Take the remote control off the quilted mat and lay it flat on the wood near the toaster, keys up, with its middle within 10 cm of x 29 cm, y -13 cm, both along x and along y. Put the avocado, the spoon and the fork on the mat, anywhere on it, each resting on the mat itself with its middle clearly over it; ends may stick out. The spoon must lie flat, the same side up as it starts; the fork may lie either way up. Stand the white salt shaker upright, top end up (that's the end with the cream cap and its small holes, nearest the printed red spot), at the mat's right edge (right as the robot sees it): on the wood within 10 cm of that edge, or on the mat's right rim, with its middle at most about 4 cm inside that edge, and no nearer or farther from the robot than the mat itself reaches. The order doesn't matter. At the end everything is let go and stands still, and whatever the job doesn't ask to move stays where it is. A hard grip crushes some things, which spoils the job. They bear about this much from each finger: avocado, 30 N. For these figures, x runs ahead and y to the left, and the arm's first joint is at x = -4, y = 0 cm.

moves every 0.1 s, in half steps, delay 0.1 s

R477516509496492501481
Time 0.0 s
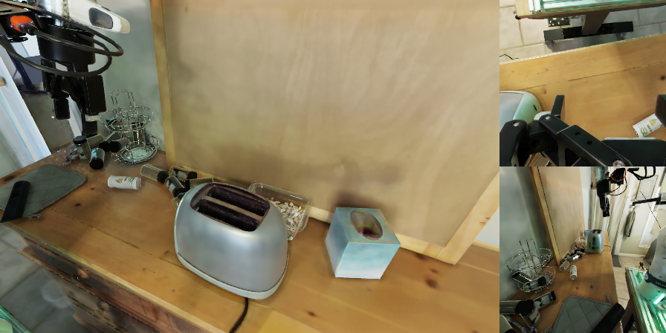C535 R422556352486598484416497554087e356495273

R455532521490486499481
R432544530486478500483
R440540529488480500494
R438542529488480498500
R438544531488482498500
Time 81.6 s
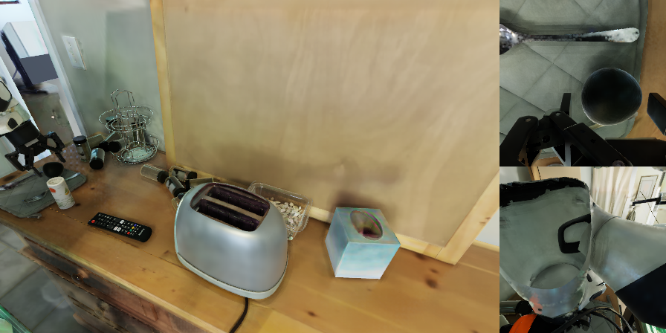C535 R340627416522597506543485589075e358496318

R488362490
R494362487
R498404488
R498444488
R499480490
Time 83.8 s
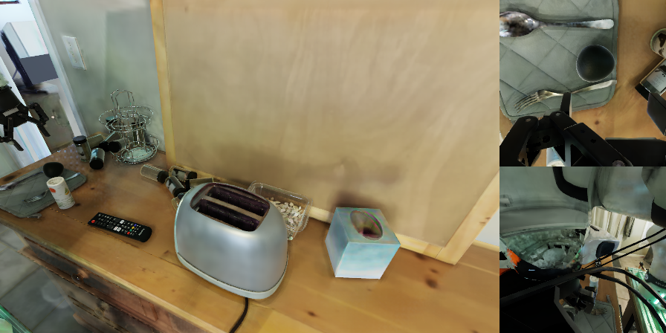C535 R338603414522597506543485589075e360493305

hold
hold
hold
hold
hold
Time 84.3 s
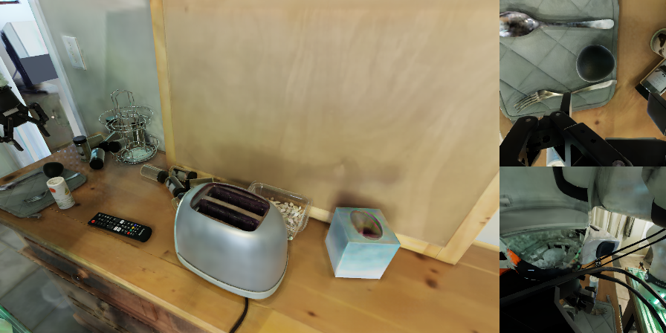C535 R338603414522597506543485589075e360493305

hold
hold
hold
hold
hold
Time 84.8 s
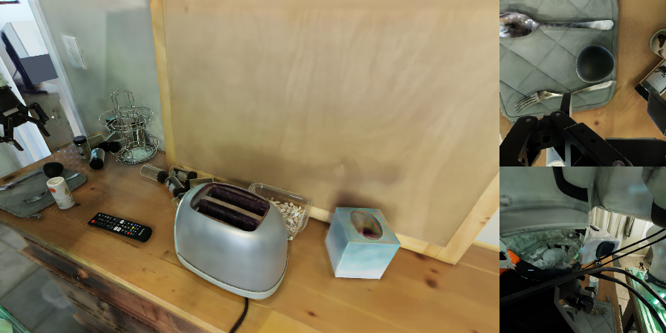C535 R338603415522597507543485589075e360493305

done
